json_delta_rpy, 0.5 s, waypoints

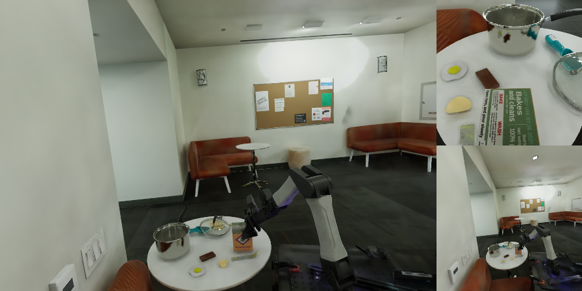R 337 -288 74, 90 10 -43, 12 -99 1, 47. Camera 209 696 647, 21 -97 -14, -98 -20 -9

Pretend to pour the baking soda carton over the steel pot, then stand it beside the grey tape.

{"arm": {"position": {"x": -3.3, "y": 7.3, "z": -5.1}, "rotation": {"roll": 2.0, "pitch": 0.2, "yaw": 0.0}, "grip": 0.40}}
